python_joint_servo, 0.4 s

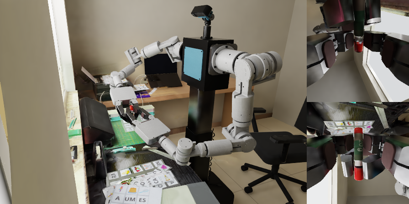R joints -32 51 11 -78 137 50 92, 468 -2 167, -4 90 -43, -100 -3 3, 24. L joints -80 -93 101 -98 -105 61 -79, 473 -28 229, 33 -90 29, 93 35 4, 24. Camera 752 1148 711, -32 -88 -34, -94 34 0
right.servo_j([-0.550, 0.893, 0.185, -1.365, 2.384, 0.879, 1.606])
right.gripper.move(0.024)
left.servo_j([-1.398, -1.632, 1.757, -1.712, -1.826, 1.071, -1.376])
left.gripper.move(0.024)

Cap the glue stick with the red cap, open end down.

right.servo_j([-0.548, 0.890, 0.182, -1.373, 2.383, 0.869, 1.615])
left.servo_j([-1.408, -1.643, 1.738, -1.640, -1.848, 1.102, -1.317])
